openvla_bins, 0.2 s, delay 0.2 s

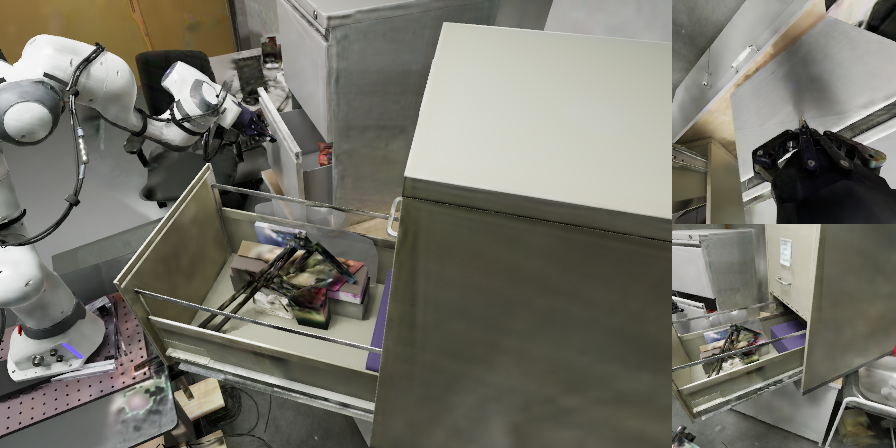R -189 -252 1288, 64 34 69, 11 -92 37, 0. Camera 1022, -1 -70 -71

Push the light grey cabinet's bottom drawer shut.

139 125 131 129 128 127 0
